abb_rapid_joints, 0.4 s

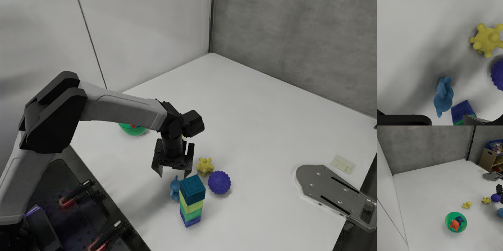R joints -13 132 96 -49 -8 -51, 411 -108 128, 12 12 -99, 62 -78 -2, 74. Camera 172 -414 721, 52 51 -69, 70 -71 0
MoveAbsJ [-13.5,131.6,96.3,-49.5,-8.1,-51.3], vmax, fine, tool0;
g_MoveTo 74.0;

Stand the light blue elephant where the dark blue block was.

MoveAbsJ [-14.1,132.7,96.1,-49.2,-7.3,-54.7], vmax, fine, tool0;
